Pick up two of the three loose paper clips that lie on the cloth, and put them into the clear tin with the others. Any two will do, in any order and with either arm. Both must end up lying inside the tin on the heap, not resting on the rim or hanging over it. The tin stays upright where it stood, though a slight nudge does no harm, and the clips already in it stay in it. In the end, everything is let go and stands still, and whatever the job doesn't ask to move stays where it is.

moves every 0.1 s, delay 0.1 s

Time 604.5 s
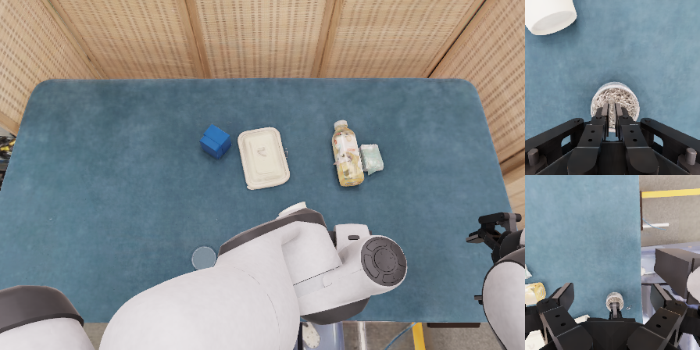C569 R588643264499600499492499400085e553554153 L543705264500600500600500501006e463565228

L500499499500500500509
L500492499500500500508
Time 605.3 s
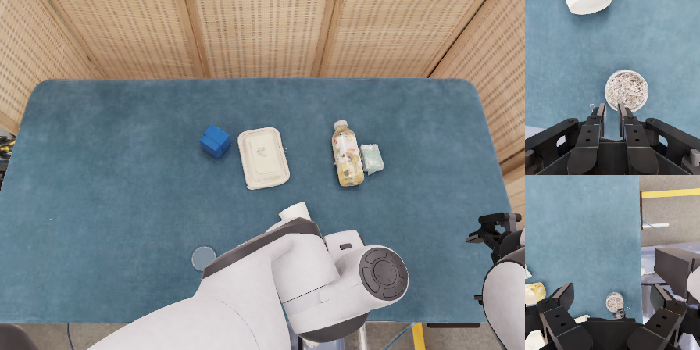C569 R588643264499600499492499400085e553554153 L539699257499600500597501526014e460560220

L495502491500492499500
L495503492500489500500
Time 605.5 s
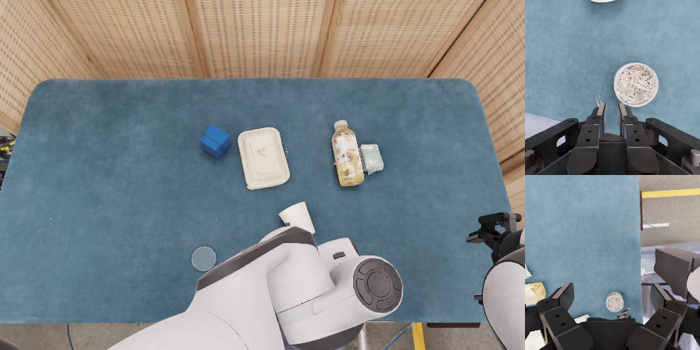C569 R588643264499600499492499400085e553554153 L538699256500600499595500530014e459559219

L493504488500489500500
L496501493500494500500
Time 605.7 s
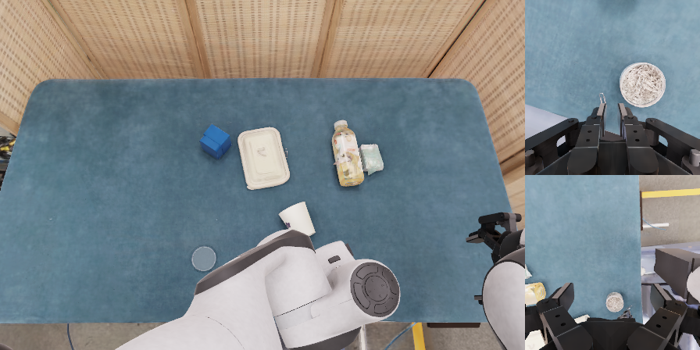C569 R588643264499600499492499400085e553554153 L537700253499600499593501538014e459559218

L498502497500495500500
L499504496500494500500
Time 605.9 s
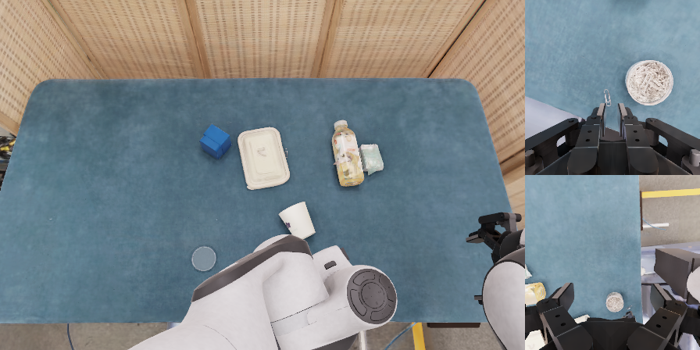C569 R588643264499600499492499400085e553554153 L536700252499600499591501542014e459558217

L498506494500494500500
L498506495500494499500
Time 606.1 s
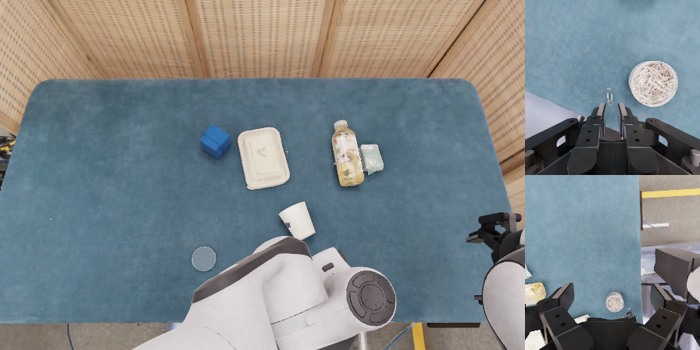C569 R588643264499600499492499400085e553554153 L535701251499600499588501547014e459558217

L498505497500494499500
L498505496500494499500
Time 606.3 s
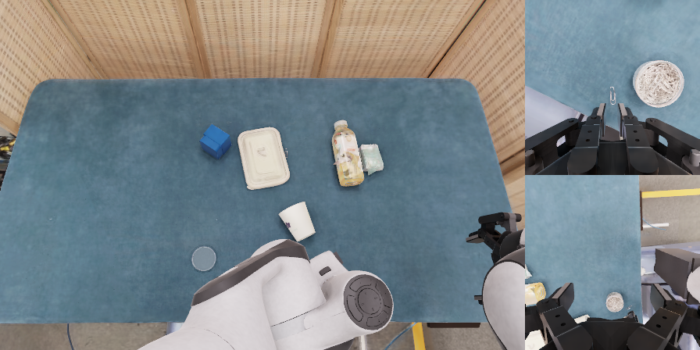C569 R588643264499600499492499400085e553554153 L535702250499600499586501550014e459558217

L500503497500497500500
hold
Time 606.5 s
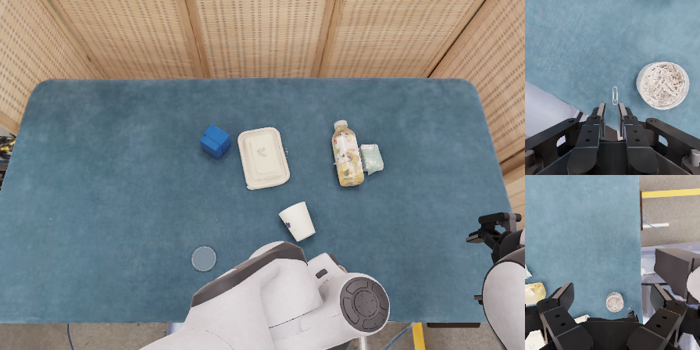C569 R588643264499600499492499400085e553554153 L534703249500600499585501553014e459558217

L502500502
hold
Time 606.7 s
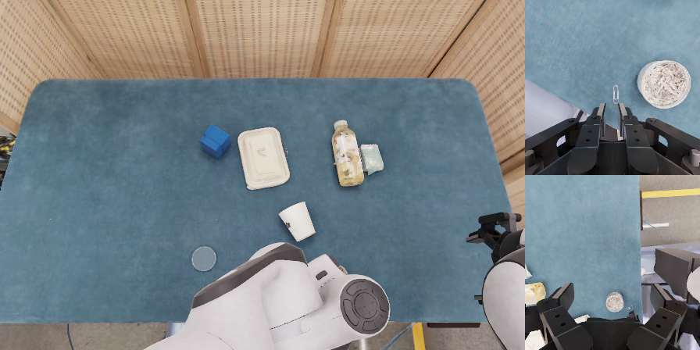C569 R588643264499600499492499400085e553554153 L534703249500600499584501554014e459558217

hold
hold
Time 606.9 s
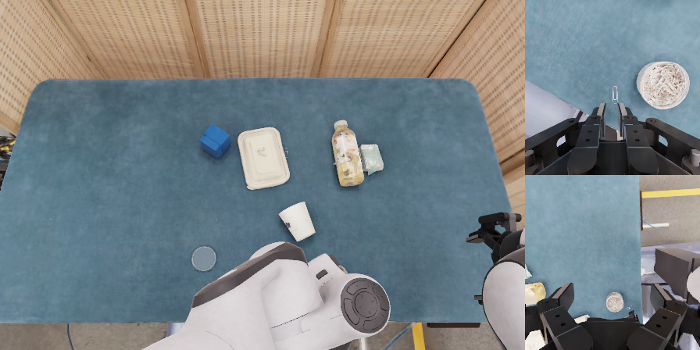C569 R588643264499600499492499400085e553554153 L534703249500600499584501554014e459558217

hold
hold
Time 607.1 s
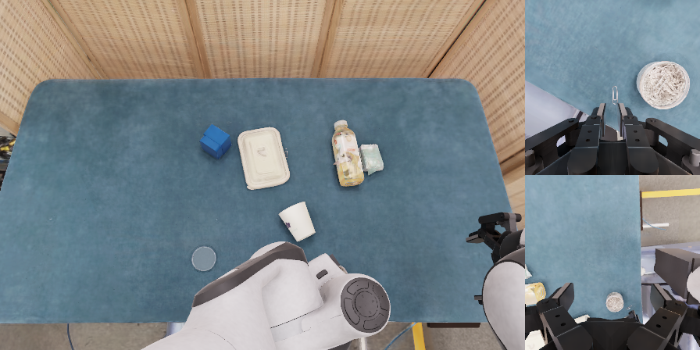C569 R588643264499600499492499400085e553554153 L534703249500600499585501553014e460559217

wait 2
L500502502501499500506
L499504504501499500506
L500505504500499500505
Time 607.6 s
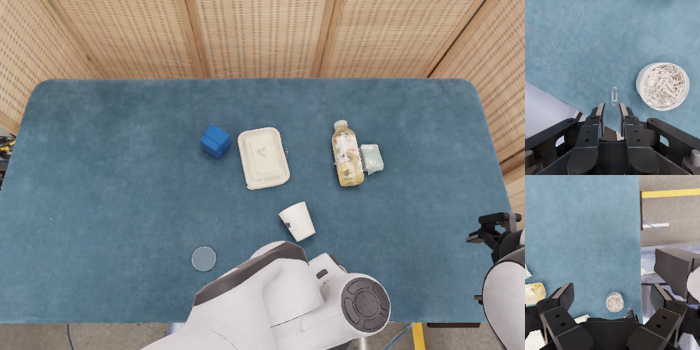C569 R588643264499600499492499400085e553554153 L534703250499600500584501554018e460559217

L500505504500498499500
L501505502
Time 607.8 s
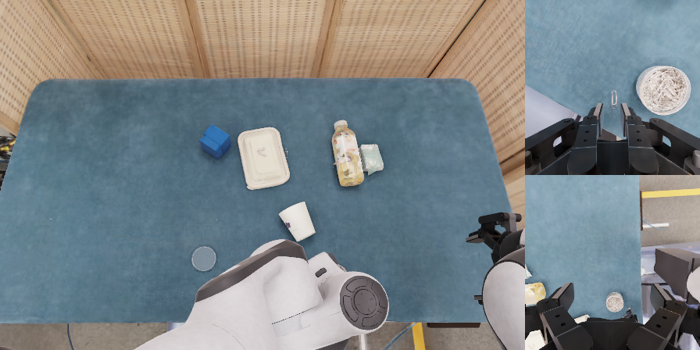C569 R588643264499600499492499400085e553554153 L534704251499600500584501555021e460559218

L500507500
L500506499
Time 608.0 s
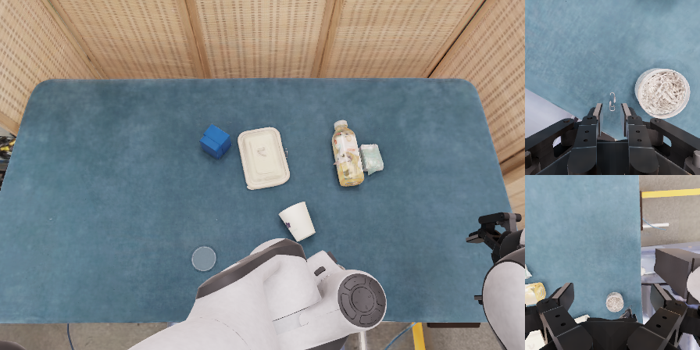C569 R588643264499600499492499400085e553554153 L534705251500600500583500555021e461560219

L501505500
L501505501
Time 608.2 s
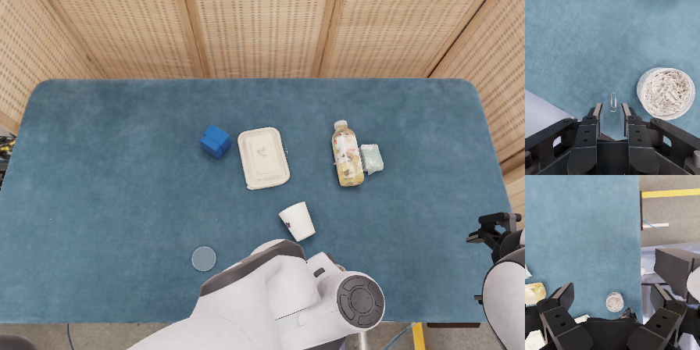C569 R588643264499600499492499400085e553554153 L534707251500600500583500555021e462560219

L501505500e506502497
L501506500e507502497
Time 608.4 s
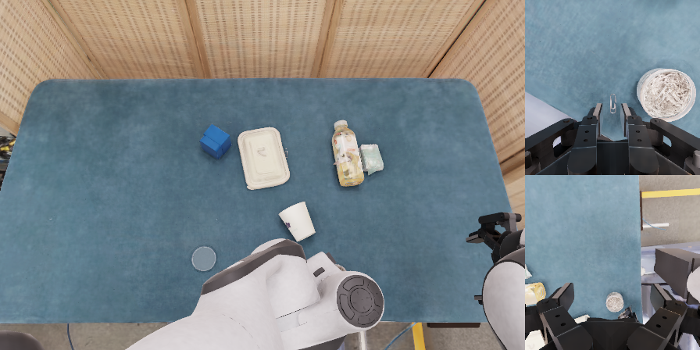C569 R588643264499600499492499400085e553554153 L534708251500600500583500555021e463561220

L501505499
L500504500
